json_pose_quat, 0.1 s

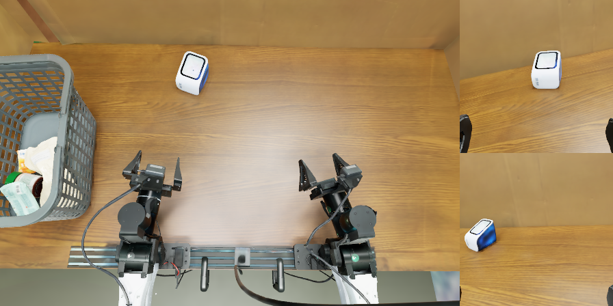R 241 -197 197, 96 27 -4, 26 -95 -19, 97. L 244 226 191, 99 -11 -9, -13 -98 -14, 97. Camera 11 48 914, 33 -1 -94, 1 -100 1
{"right": {"position": [0.241, -0.197, 0.197], "rotation": [0.159, -0.719, -0.028, -0.676], "gripper": 0.097}, "left": {"position": [0.244, 0.226, 0.191], "rotation": [0.009, -0.731, 0.094, -0.676], "gripper": 0.097}}

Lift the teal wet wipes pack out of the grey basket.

{"left": {"position": [0.244, 0.231, 0.199], "rotation": [0.013, -0.735, 0.082, -0.673]}}
